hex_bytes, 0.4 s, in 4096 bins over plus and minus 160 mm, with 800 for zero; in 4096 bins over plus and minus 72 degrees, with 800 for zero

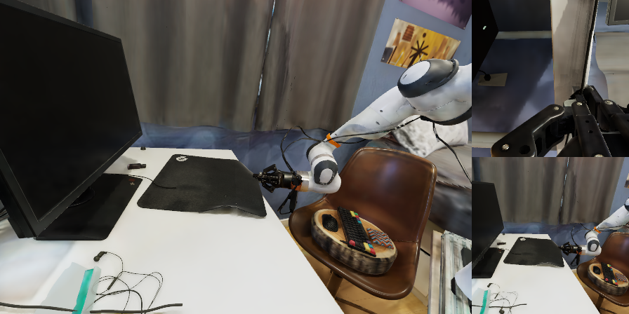R 137 401 816, -99 9 12, -9 -100 1, 10. Camera 398, 4 36 93, 99 -12 0

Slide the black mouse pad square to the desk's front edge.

7B399D7F68488297F6FFF
